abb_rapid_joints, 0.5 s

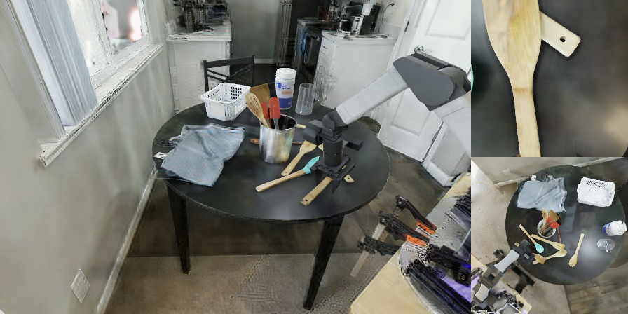R joints 1 141 89 -41 17 88, 412 -4 31, -4 -30 -95, -100 -4 6, 58. Camera 84 654 601, 65 -52 -56, -62 -79 1
MoveAbsJ [0.7,140.9,89.5,-41.2,17.5,88.0], vmax, fine, tool0;
g_MoveTo 58.4;

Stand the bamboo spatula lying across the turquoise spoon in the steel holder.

MoveAbsJ [-12.8,146.9,98.4,-39.8,7.9,71.0], vmax, fine, tool0;
